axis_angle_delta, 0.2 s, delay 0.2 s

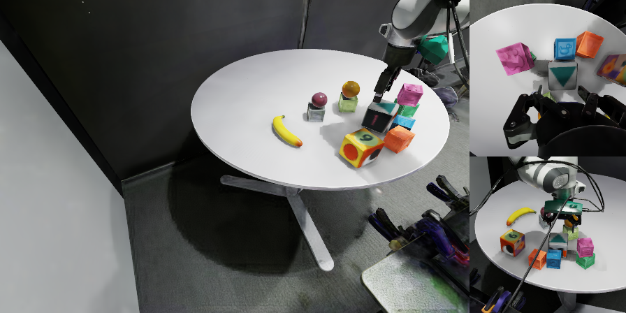R 557 -148 102, -1 1 -100, -38 93 1, 88. Camera 147 537 533, 66 -24 -71, -42 -90 -8

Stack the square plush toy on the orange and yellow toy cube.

position: -2.1 0.3 0.0; rotation: -0.18 -0.05 0.98 2.4; gripper: 8.8
